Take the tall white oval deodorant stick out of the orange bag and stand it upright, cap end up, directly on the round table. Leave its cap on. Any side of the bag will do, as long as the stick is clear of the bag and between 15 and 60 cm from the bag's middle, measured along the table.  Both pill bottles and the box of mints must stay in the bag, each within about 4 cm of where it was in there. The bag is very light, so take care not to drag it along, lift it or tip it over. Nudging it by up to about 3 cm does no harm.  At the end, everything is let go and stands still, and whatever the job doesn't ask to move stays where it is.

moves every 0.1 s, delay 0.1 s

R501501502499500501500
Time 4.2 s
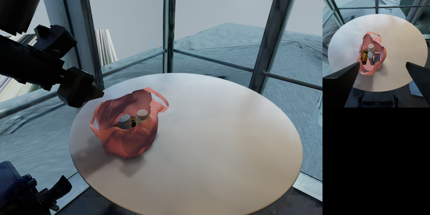C534 R462554346552562559576498435086

R503504506497498503500
R507508512494496505500
R510512517491494507500
R513518521488493509500
R514523524488492511500
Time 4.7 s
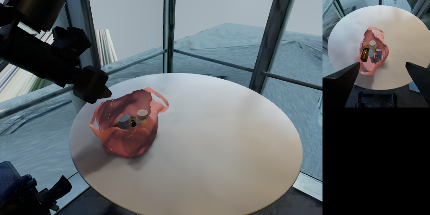C534 R465558351543571555580498440086

R515528525487491513500
R514533524487490514500
R513536522488490515500
R511537520489491515500
R509537517490492514500
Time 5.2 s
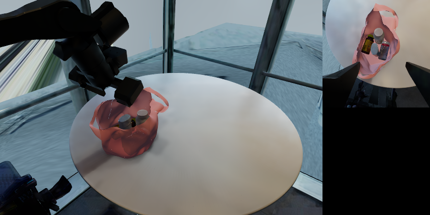C534 R473574364516589542588506454086

R507535513492493513500
R505530509494495511500
R503523507496496509500
R502514504497498505500
R501505502
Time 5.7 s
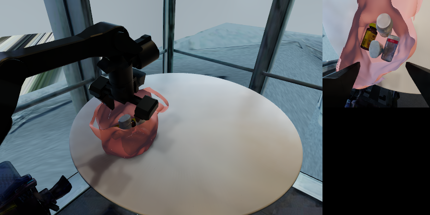C534 R476590370495595531590518461086

hold
hold
hold
hold
R498504503499500499461
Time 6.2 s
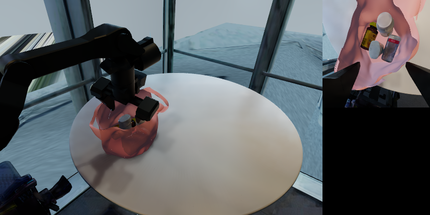C534 R476590370494595531590518461086

R497508507498500499461
R496510509497500498475
R496510509497500498500
R496511509497500498508
R496511509497500498500
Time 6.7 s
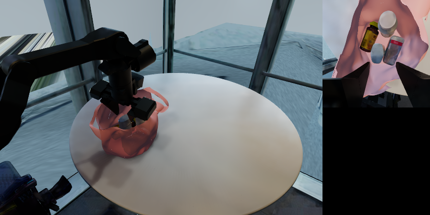C534 R474594373497596527591514461048

R496511509497500498500
R496510509497500498500
R498510507496501497500
R500512505495502496500
R501512504496503495500
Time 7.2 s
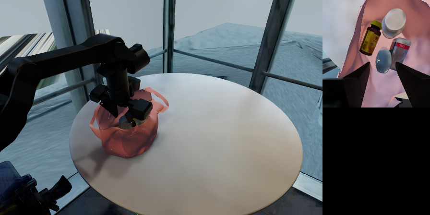C534 R472599377501598521591508460047

R502512504496503495500
R502509503496502496500
R501505502497501497500
R500503501499501499460
R500501500500501500460
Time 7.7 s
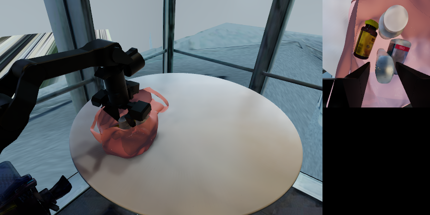C534 R472604379508599515590499457040

R500501500500500500468
R501500500500500500476
R500501499500500500476
R500500499500500500476
R500495499501500500490
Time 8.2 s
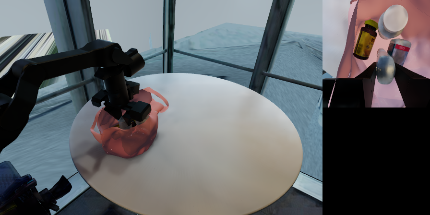C534 R472604379508598515590499456024

R501490498503500501490
R501486498504500501490
R501484498504500501490
R500485498504499501490
R501485498504499501490
